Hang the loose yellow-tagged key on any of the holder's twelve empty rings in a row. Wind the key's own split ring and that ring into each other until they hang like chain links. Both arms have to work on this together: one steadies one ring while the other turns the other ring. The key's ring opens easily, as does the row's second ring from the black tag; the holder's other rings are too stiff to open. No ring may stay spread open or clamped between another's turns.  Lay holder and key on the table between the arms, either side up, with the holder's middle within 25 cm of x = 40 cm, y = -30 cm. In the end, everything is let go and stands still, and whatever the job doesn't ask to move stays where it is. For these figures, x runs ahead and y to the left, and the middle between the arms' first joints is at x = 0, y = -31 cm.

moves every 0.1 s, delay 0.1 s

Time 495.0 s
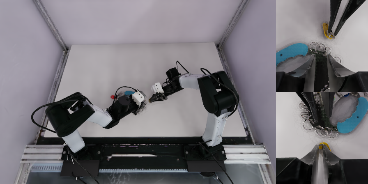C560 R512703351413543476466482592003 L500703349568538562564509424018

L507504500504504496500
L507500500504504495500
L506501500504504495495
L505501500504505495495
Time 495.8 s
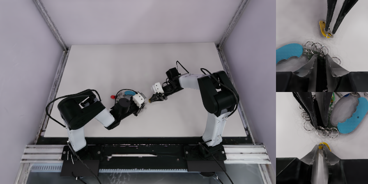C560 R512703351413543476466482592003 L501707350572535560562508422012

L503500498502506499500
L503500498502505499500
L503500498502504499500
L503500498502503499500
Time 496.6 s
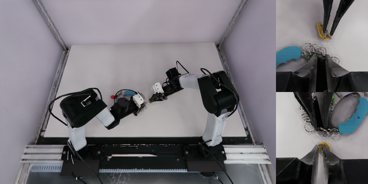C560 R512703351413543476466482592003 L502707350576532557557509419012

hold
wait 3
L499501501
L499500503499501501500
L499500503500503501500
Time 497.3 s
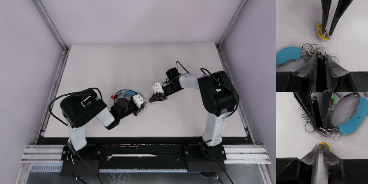C560 R512703351413543476466482592003 L502706349576532556557509418012

L501501503501505502500
L503501502502508502500
L505501500502510503500
L505500501503511502500
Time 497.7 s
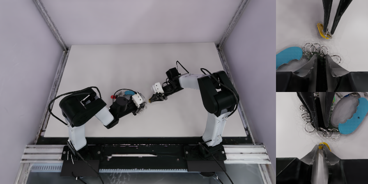C560 R512703351413543476466482592003 L502707350578532554553510416012

L505500501503511502500
L506500501503512502495
L506500501503512503495
L506500501503511503500
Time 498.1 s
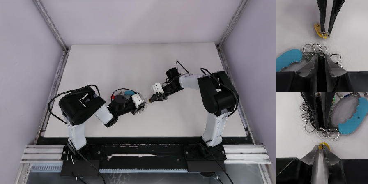C560 R512703351413543476466482592003 L502707350583531546544514411004

L506500501503510503500
L506500500502509502496
L505500500501507501500
L505500501500505501500
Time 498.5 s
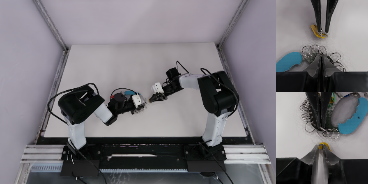C560 R512703351413543476466482592003 L502707350586531540537517408000

L505500502500503501500
L505500502
L505500503
L504500502
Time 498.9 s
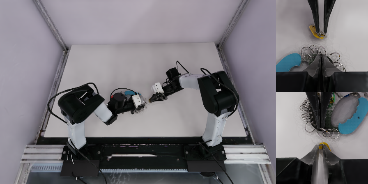C560 R512703351413543476466482592003 L503707350587532539535517408000

L502500501
hold
hold
hold
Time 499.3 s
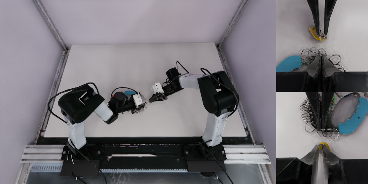C560 R512703351413543476466482592003 L503707350587532538534517408000

hold
L497499500499500499514
L495499501498500499508
L494498500495500498516
L493498498492501497507
L495498498491500497512
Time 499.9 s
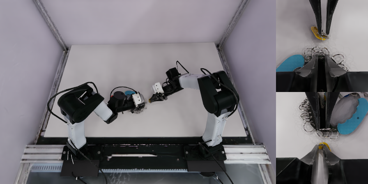C560 R512703351413543476466482592003 L503706351587531537534516407013

L496498497489500497506
L499498497491500498500
L501498496493500499500
L503498496495500499500
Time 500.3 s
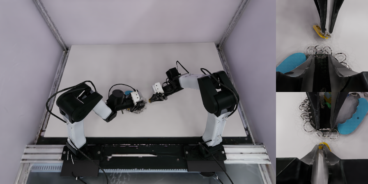C560 R512703351413543476466482592003 L502707352588532536534510407021

L504498497496500499500
L504498499497499499500
L505498500497499499500
L506498500
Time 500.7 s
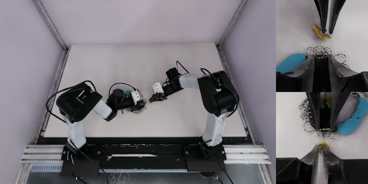C560 R512703351413543476466482592003 L502707352588532535534508406021

L508497501
L508497500
L509498500
L507498500500499499493
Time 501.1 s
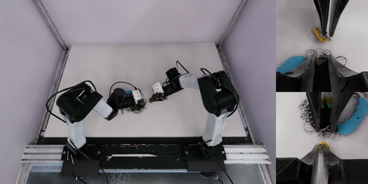C560 R512703351413543476466482592003 L503706352588533534534507406021

L506499500501499500493
L505499499503498501491
L504499498505498501491
L504499498505498501489
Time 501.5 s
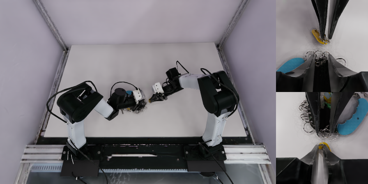C560 R512703351413543476466482592003 L505706352588533534534508406020

L502499499506499501490
L501499500506498501490
L500500500506498501490
L500500500505498501490
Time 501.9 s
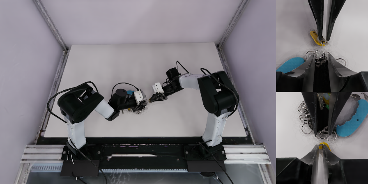C560 R512703351413543476466482592003 L505706352588533535533510406020

L499499500505498501490
L499499500504498501490
L499500500504498501490
L499499499503499500490
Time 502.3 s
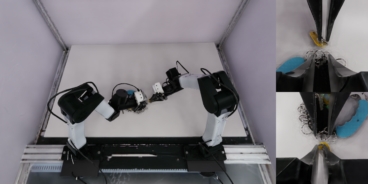C560 R512703351413543476466482592003 L506706352587533536534512407020

hold
hold
hold
hold
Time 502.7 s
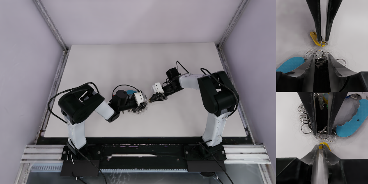C560 R512703351413543476466482592003 L506706351587532537534514407020

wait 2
L499500500
L497500499
L495499499
L493499498
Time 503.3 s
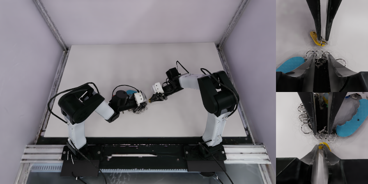C560 R512703351413543476466482592003 L505706351587532537534515407020

L492499499
L492499498
L493499498
L493499499
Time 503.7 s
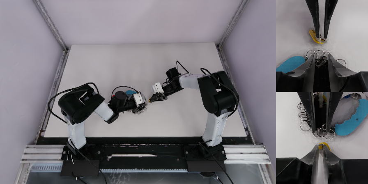C560 R512703351413543476466482592003 L504706350587531537534515407019

L494500499499500501514
L495500499
L495500499
L497500498498500501491
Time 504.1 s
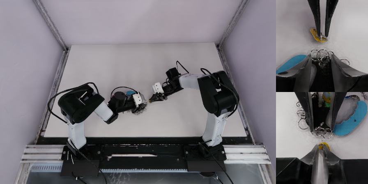C560 R512703351413543476466482592003 L504706351587531538534516408032

L497500498498500501489
L497500498498501501492
L498499500
hold
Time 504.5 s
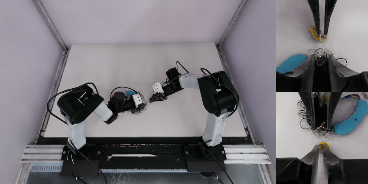C560 R512703351413543476466482592003 L503706350587532538534516407022

hold
L502499499
L502498499499501499509
L502498500498501498509
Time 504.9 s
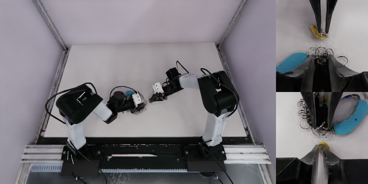C560 R512703351413543476466482592003 L502706350587533537534515407023

L500496500496500498508
L499494499494500497500
L495493498493500497500
L492492497493500496500
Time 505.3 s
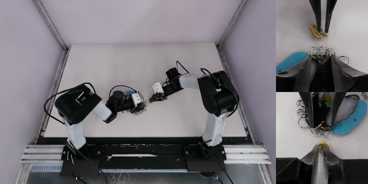C560 R512703351413543476466482592003 L502706350587533536534513407031

L494493498494499497500
L493497495495499498500
L494499493495500498500
L494500494496500498500
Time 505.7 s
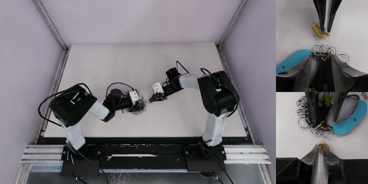C560 R512703351413543476466482592003 L500704349588533535534508406031

L495500494497499498493
L497498493498499498493
L499498492498499498490
L502496494500499498495
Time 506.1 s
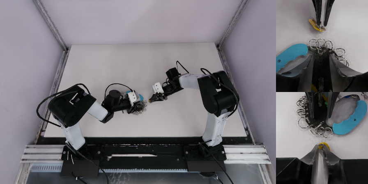C560 R512703351413543476466482592003 L498705348588534534534505406025

L504495498
L505495499
L505495499
L504495500
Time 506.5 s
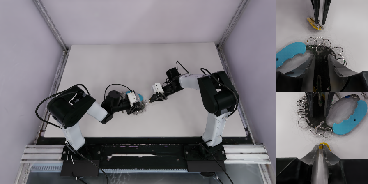C560 R512703351413543476466482592003 L498705347588534533534504406021

L503495501
L503495501
L503495501
L503495501
L502496502
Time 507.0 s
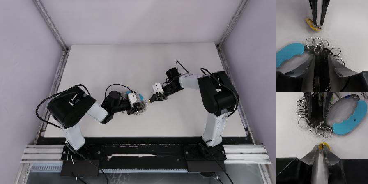C560 R512703351413543476466482592003 L498705346588534533534504406021

L500496503
L500498503
hold
hold
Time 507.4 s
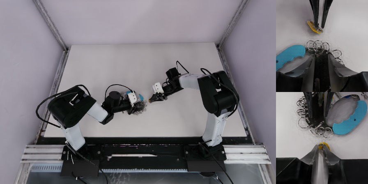C560 R512703351413543476466482592003 L499704347588532535535505407021

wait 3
L500502497
L501502496
L502502495
L503501495
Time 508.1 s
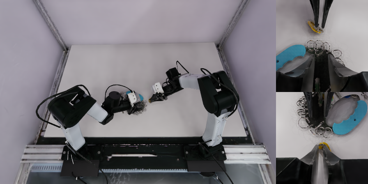C560 R512703351413543476466482592003 L499704347588532535536505407021

L504501497
L505501499
L505500500
L506501501
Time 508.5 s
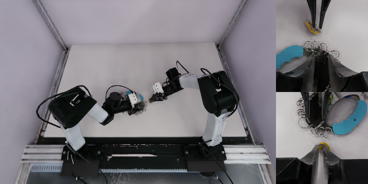C560 R512703351413543476466482592003 L499704346588532535535505407021

L507501502
L507501503
L508501504
L509500505
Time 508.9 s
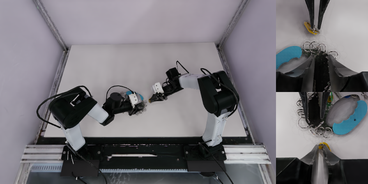C560 R512703351413543476466482592003 L500704345588532535535505407021

L510500506
L510501506
L510503505
L509505504
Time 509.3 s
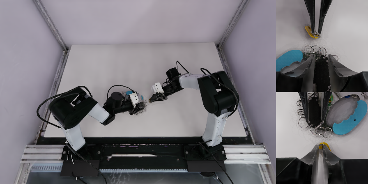C560 R512703351413543476466482592003 L502703346588531535535506407021

L509506504
L509506504
L509506505
L509506504
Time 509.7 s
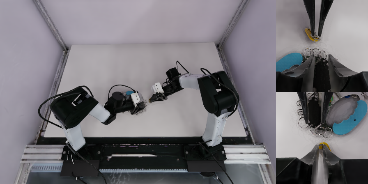C560 R512703351413543476466482592003 L503702347588531536535506407021

L509507503
L508508502499500502500
L506508502
L505507503
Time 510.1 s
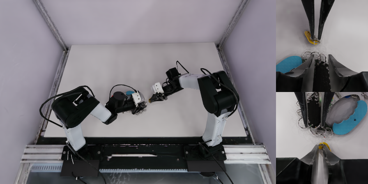C560 R512703351413543476466482592003 L504702347588530536535506407021

L504507503
L504507503
L504507503
L503507502
